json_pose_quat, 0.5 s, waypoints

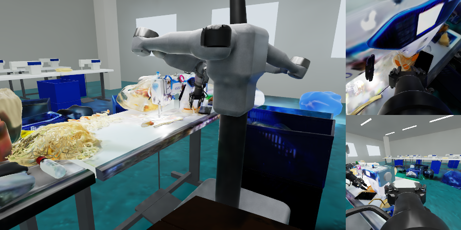R 302 -561 204, 83 49 -27, 50 -87 -2, 88. L 298 -151 30, 36 -30 -88, -65 -76 0, 40. Camera -383 1030 362, 56 -78 -27, -81 -58 0
{"right": {"position": [0.302, -0.561, 0.204], "rotation": [0.165, -0.770, -0.200, -0.583], "gripper": 0.088}, "left": {"position": [0.298, -0.151, 0.030], "rotation": [0.082, 0.911, -0.334, 0.228], "gripper": 0.040}}

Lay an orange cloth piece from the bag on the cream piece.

{"left": {"rotation": [0.083, 0.910, -0.334, 0.231], "gripper": 0.000}}
